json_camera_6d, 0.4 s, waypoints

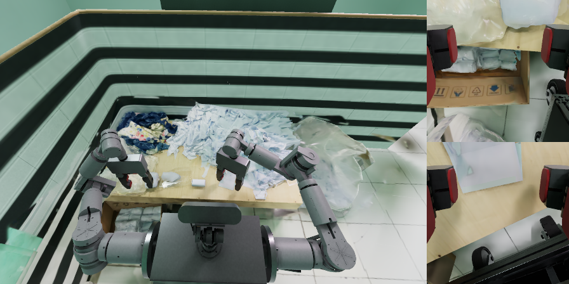R 97 253 1174, -1 64 77, 85 41 -32, 106. L -441 257 1122, -2 63 77, 100 2 1, 106. Camera 1471, 1 -63 -78
{"right": {"position": [0.097, 0.253, 1.174], "rotation": [0.519, -0.656, 0.549, 0.855, 0.408, -0.321], "gripper": 0.106}, "left": {"position": [-0.441, 0.257, 1.122], "rotation": [0.010, -0.773, 0.634, 1.000, 0.019, 0.007], "gripper": 0.106}}

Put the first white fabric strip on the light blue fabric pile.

{"right": {"position": [0.110, 0.244, 1.180], "rotation": [0.284, -0.736, 0.615, 0.959, 0.228, -0.171], "gripper": 0.106}, "left": {"position": [-0.439, 0.259, 1.122], "rotation": [0.012, -0.773, 0.635, 1.000, 0.020, 0.006], "gripper": 0.106}}
